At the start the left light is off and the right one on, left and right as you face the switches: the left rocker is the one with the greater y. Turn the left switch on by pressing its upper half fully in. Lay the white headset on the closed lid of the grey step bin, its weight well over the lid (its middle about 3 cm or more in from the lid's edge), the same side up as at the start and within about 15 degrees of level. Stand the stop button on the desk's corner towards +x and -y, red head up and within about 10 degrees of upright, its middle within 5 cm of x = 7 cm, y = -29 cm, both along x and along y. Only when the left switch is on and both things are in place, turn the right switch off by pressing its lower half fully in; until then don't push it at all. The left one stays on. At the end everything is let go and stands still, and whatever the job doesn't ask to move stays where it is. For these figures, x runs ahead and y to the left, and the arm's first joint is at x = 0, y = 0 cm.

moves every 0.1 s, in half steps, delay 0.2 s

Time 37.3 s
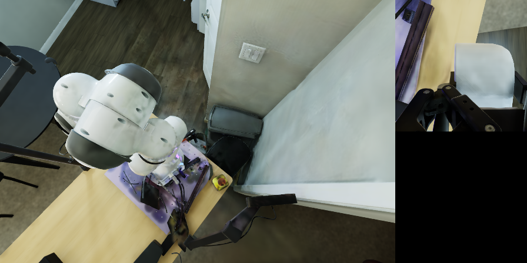C574 R389731319494599488410500544067e465587278

R538484534
R534492528
R542496537
R558494554500498500490
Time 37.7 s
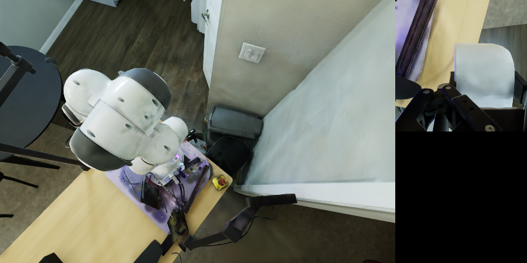C574 R398729327495599488409500542067e469587277

R538492534
R536494527
R542496537500496500490
R560496552
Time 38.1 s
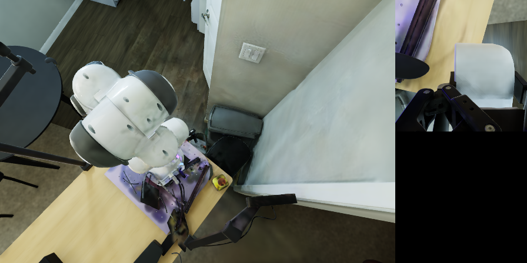C574 R406729335495599488409501541067e470587277

R540496534
R533496530
R540496536500496500490
R558496552
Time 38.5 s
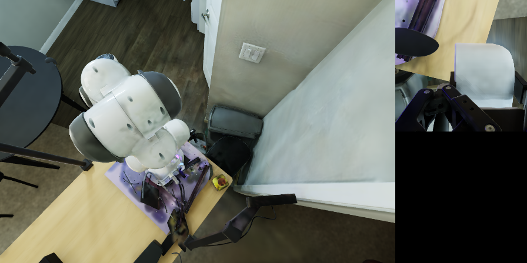C574 R415729343495599488408501540067e471587278

R538496536
R533498530
R542500535500496500490
R561500548
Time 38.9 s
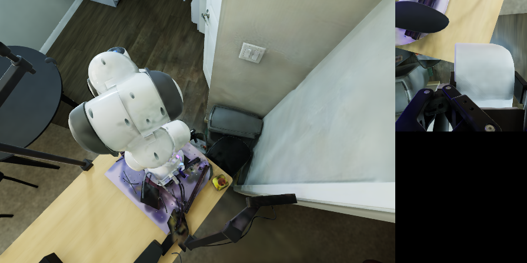C574 R424729351495599488408501539067e471587281

R541498532
R534500526
R544504529500496500490
R565506543
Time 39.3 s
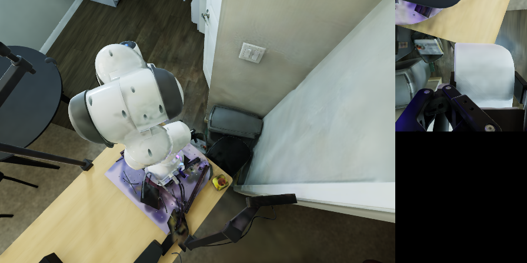C574 R434730359496599487407501538067e470587285

R539504530
R535504522
R545508525501498502490
R567514535501498502490
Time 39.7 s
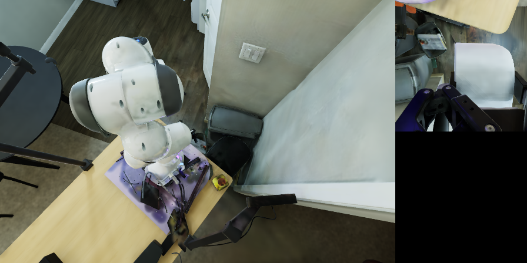C574 R444731365496599487407501536067e470587289

R543508524
R534508520500496500490
R543508524
R567516533
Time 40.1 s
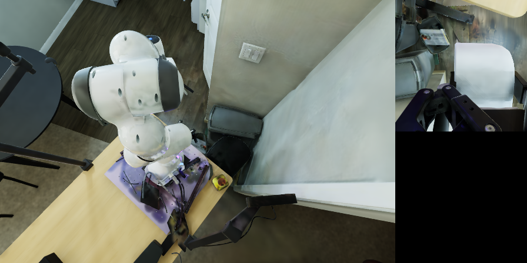C574 R454734371496599488406500535067e469588294

R545510523
R534510520
R544512521499496502490
R567518529
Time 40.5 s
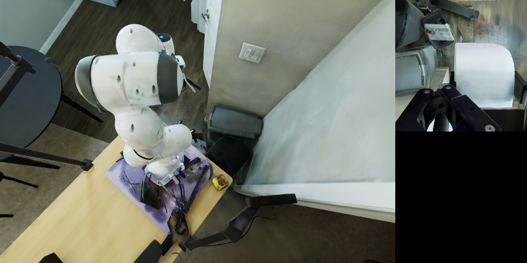C574 R465737376496599488406501534067e469589301

R542512520
R530512512
R541520509
R567532514502498501490
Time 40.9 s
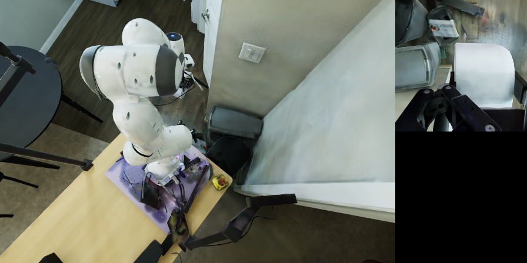C574 R475741380496599487406501533067e468591308

R539520511
R524518505
R534524499
R561540498
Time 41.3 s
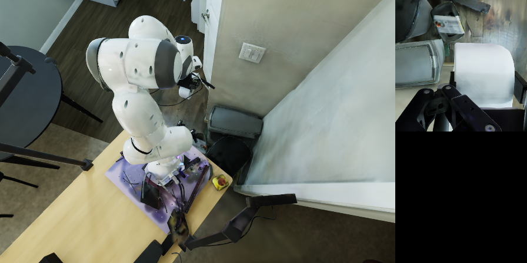C574 R485746382497599487405501532067e468594315

R539528501
R525524501501498502490
R530528496
R557546489
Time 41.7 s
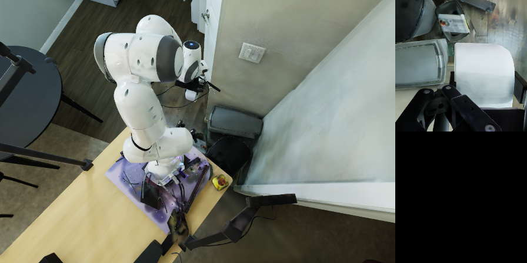C574 R494753381497599487405501531067e469598322

R538532496
R527526501
R534528497501498502490
R557546489
